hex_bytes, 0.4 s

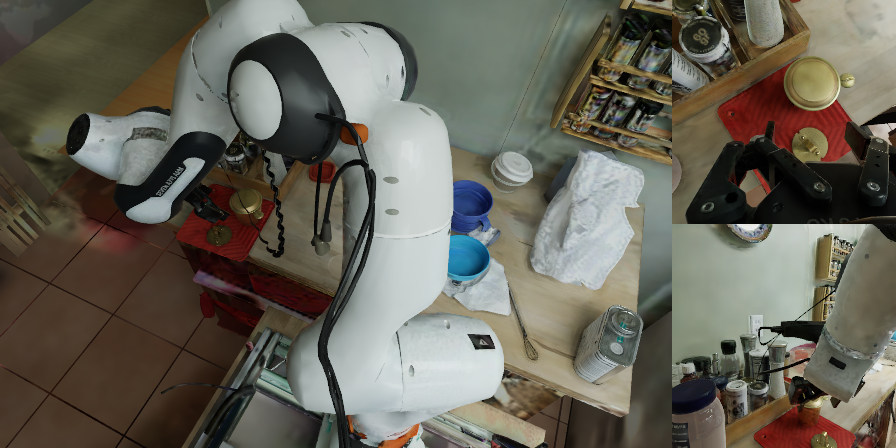R -263 785 617, 39 88 28, 58 0 -82, 78. Camera 878, 0 81 58, 100 0 0

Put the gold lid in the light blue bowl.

77D8387C78CD5805B1621
